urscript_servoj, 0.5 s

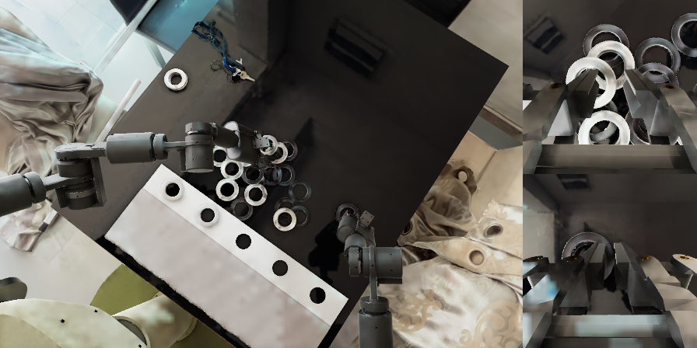R joints -32 65 34 -74 42 80 38, 602 -309 31, 41 -1 -91, -2 -100 0, 10. L joints -140 -108 146 -46 -28 63 -8, 615 8 35, 32 -33 -89, -71 -70 0, 29. Camera 365 -145 1202, 16 11 -98, 58 -82 0
servoj([-0.5512, 1.1336, 0.6011, -1.2912, 0.7306, 1.3892, 0.6715]) # right
rq_move(224) # right
servoj([-2.4391, -1.8870, 2.5561, -0.8107, -0.4970, 1.0973, -0.1325]) # left
rq_move(161) # left

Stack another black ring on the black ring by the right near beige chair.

servoj([-0.5522, 1.1413, 0.5987, -1.2768, 0.7266, 1.3858, 0.6642]) # right
rq_move(233) # right
servoj([-2.4358, -1.8881, 2.5550, -0.7970, -0.5002, 1.0816, -0.1263]) # left
rq_move(153) # left
